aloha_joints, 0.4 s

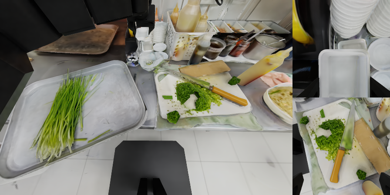R joints -82 81 57 -108 -120 40 88, 419 -308 257, 17 55 -82, 96 -29 0, 99. L joints 89 -14 -87 80 82 65 -71, 698 48 123, 43 0 -90, -2 -100 -1, 59. Torso joints 120. Base. Camera 218 27 340, 50 0 -86, 0 -100 0
[1.551, -0.245, -1.519, 1.401, 1.439, 1.131, -1.245, 0.59, -1.428, 1.415, 0.987, -1.882, -2.086, 0.704, 1.530, 0.99, 0.120, 0.000, 0.000, 0.000]

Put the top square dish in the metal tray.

[1.555, -0.404, -1.528, 1.609, 1.489, 1.047, -1.210, 0.54, -1.428, 1.415, 0.987, -1.882, -2.086, 0.704, 1.530, 0.99, 0.120, 0.000, 0.000, 0.000]
